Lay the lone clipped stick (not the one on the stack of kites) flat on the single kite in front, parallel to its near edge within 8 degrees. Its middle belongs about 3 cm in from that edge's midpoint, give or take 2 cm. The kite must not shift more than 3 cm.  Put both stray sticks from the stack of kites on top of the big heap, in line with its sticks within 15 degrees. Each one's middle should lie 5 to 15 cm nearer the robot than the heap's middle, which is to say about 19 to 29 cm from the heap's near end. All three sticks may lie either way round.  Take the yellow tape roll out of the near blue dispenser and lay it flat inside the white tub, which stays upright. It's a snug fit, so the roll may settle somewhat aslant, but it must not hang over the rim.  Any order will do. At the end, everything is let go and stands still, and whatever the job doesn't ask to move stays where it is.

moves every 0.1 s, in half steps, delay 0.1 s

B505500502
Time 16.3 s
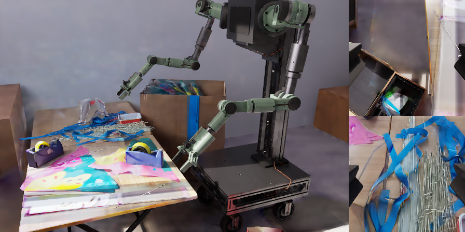C521 R407657754430568476464496593077e536612805 L500671548432569475466501594077e631613594 E500556

R502504501 L506504502 B510501503
R502504501 L506504502 B515502503
L503504503 B518503504
L503504503 B520503504
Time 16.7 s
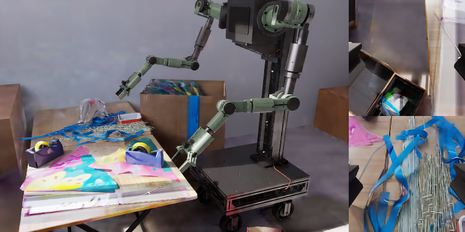C521 R405657753430568476464496593077e533612804 L498671547433569475466501594077e630613593 E500556

L504502501 B520504504
B520504505
B520504505
B520504505
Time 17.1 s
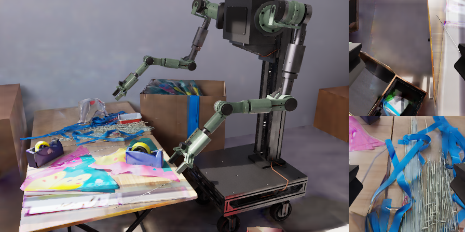C521 R400657749431568475463496593077e528612801 L495671544433569474465501594077e626613591 E500556

B520503505
B520503505
B520504505
B520504505
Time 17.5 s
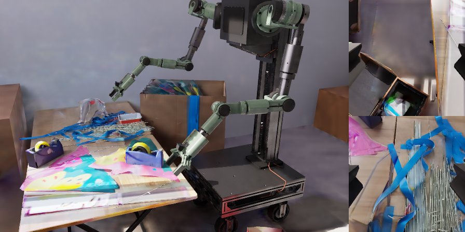C521 R395657744431568475462496592077e523612798 L492671540433569474464501593077e623613589 E500556

B520504505
B520504504
B520504504
B520504505
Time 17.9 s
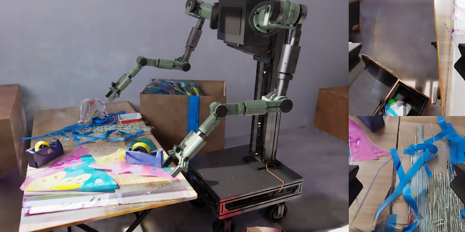C521 R391657740431568474461496592077e518612795 L489671537433569473464501593077e619613587 E500556

B520504505
B520504505
B520504505
B520504505
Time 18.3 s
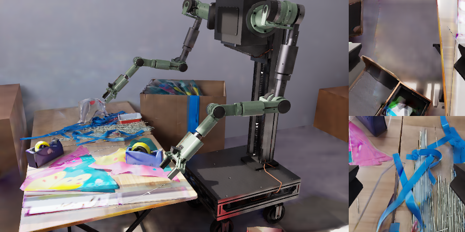C521 R386657735431568474461496592077e513612791 L487671533433569473463501593077e616613584 E500556

B520503505
B520503505
B520503504
B520504504
